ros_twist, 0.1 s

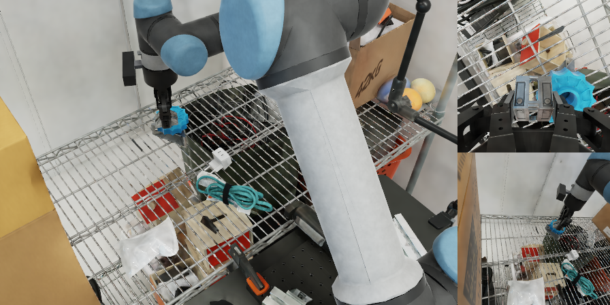R 715 26 114, 0 0 -100, 85 -52 0, 37. Camera -61 483 897, 53 -45 -72, -65 -76 0

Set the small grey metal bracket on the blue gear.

twist: {linear: {x: -0.004, y: 0.000, z: -0.002}, angular: {x: 0.00, y: 0.00, z: 0.00}}
gripper: {position: 0.000}
